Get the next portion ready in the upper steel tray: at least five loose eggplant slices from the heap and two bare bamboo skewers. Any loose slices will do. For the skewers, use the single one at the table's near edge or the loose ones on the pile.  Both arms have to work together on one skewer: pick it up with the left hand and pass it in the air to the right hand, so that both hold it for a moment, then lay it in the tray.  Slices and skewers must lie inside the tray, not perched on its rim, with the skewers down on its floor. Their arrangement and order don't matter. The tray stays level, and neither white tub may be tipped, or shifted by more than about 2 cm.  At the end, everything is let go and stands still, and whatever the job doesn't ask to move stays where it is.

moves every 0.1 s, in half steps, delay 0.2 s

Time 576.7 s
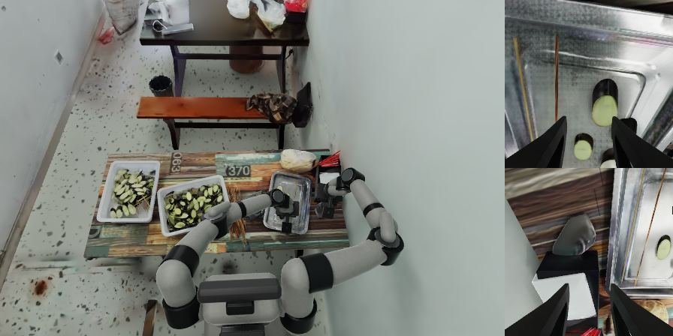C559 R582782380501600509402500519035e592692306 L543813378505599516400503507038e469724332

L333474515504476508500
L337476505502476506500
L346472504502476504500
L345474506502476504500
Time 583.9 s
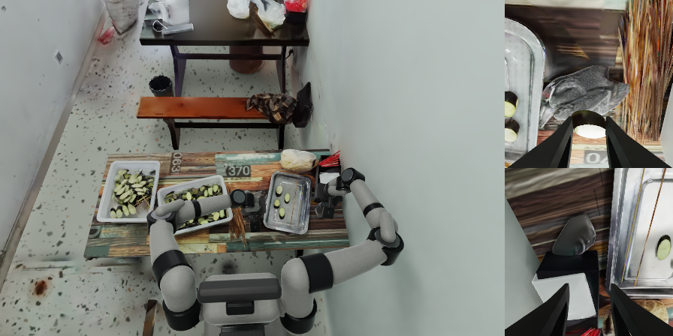C559 R582782380501600509402500519035e592692306 L508803376498598518400499494027e434716330

L582546497500512498500
L556550495498506496500
L532552494
L516552497
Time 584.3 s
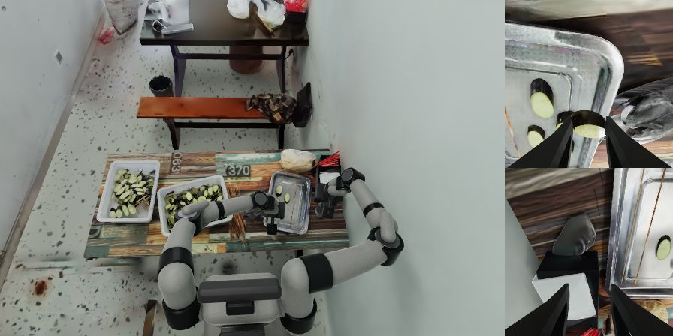C559 R582782380501600509402500519035e592692306 L527811375500598519400499506027e451724333

L512532497500500498514
L512512495500500498512
L512502497500500496508
L508502498
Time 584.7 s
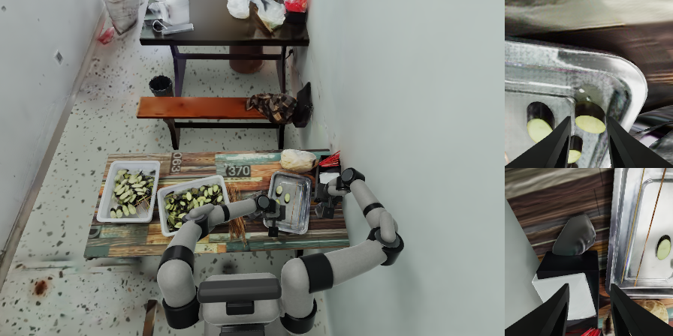C559 R582782380501600509402500519035e592692306 L528819376500598518400499505034e456729332

L506502498
L506502498
L504502500
hold
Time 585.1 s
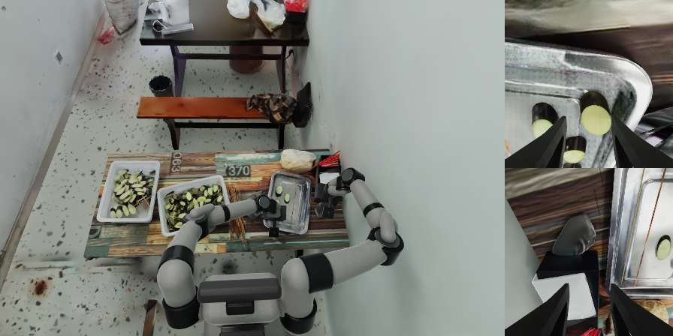C559 R582782380501600509402500519035e592692306 L529819375501598518400500506038e456729332

hold
hold
L500470500
L500438500
L476400499
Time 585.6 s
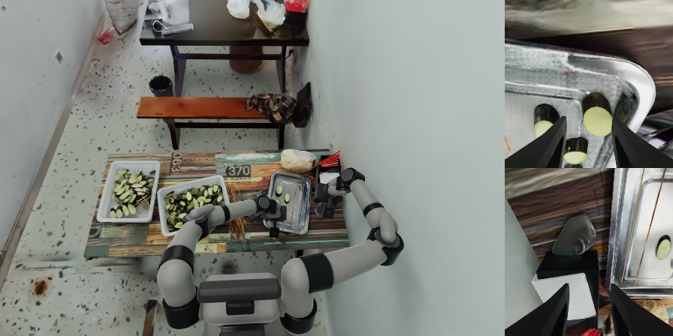C559 R582782380501600509402500519035e592692306 L530819375502598518400501506038e455728332

L446384503
L396408496502498506500
L366434489502498506500
L349448484502496506500
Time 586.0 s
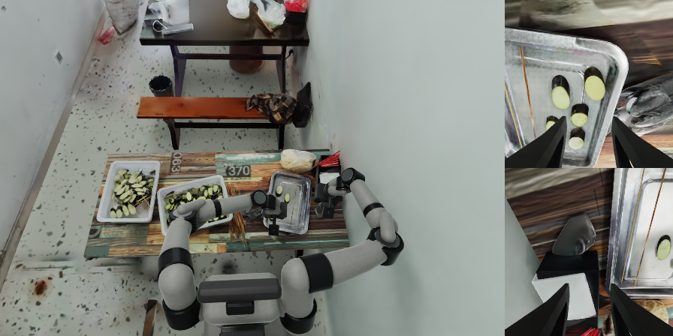C559 R582782380501600509402500519035e592692306 L526800372504598517400503508038e444720332

L353448480
L365444481
L367446479
L395458482
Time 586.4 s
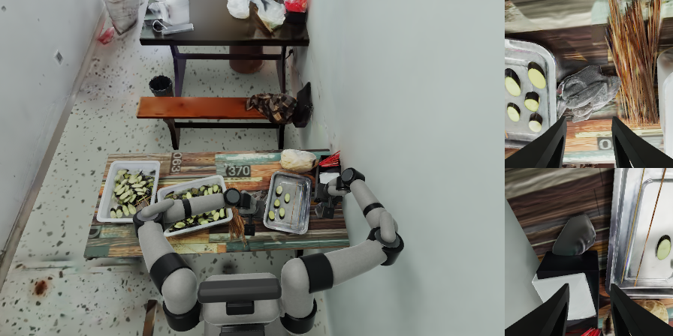C559 R582782380501600509402500519035e592692306 L500788367503598518400501506038e423706325

L423468488
L464482492
L488492493
L498498496
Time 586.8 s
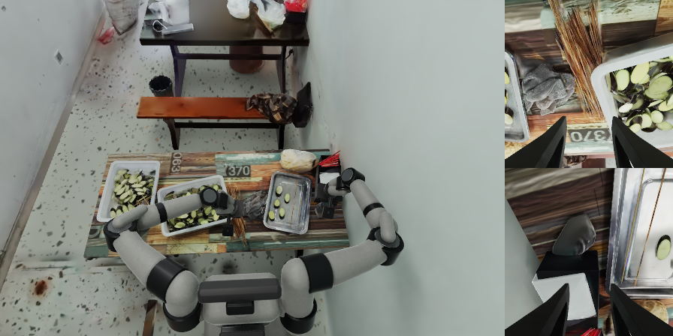C559 R582782380501600509402500519035e592692306 L482781365501598518400500505038e411696314

L500498496
L500496496
L500498496
L502498498
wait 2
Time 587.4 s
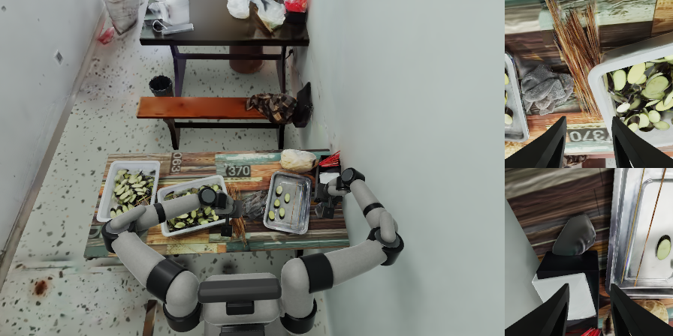C559 R582782380501600509402500519035e592692306 L481781364501598518400500505038e410696314

hold
hold
hold
hold
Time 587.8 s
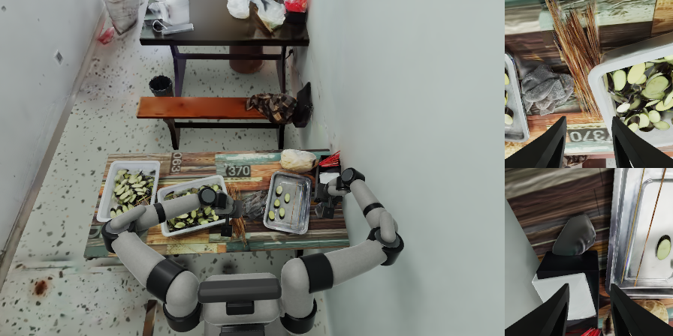C559 R582782380501600509402500519035e592692306 L481780364501598518400500506038e410695314

hold
hold
hold
hold
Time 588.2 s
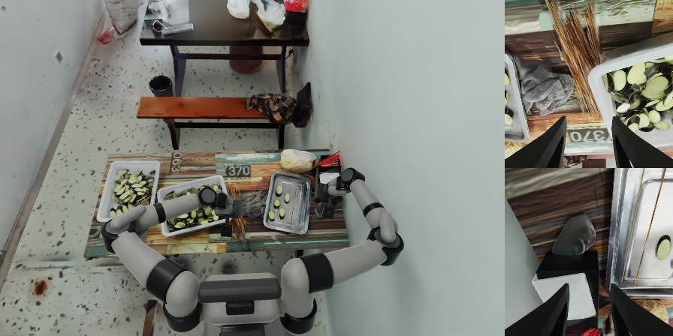C559 R582782380501600509402500519035e592692306 L481780364501598518400500506038e410695314

hold
hold
hold
hold
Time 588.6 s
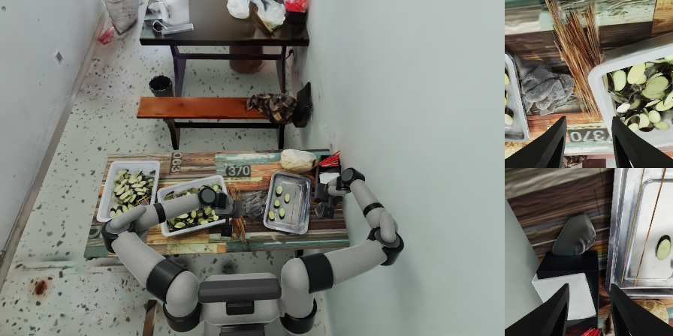C559 R582782380501600509402500519035e592692306 L481780364501598518400500506038e410695314

done
